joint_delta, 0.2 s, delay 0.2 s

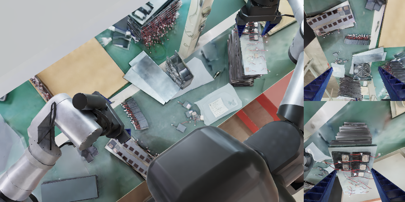R joints -62 -77 60 -41 -102 98 -79, 302 -524 179, -21 14 -97, -54 -84 -1, 79. L joints -73 50 -48 -114 87 87 -79, 321 24 239, 0 -26 -97, 100 0 0, 102. Camera 148 22 1119, 17 -12 -98, -59 -81 0

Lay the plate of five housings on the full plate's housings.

R500500500500500499500519 L500500500500500500500501
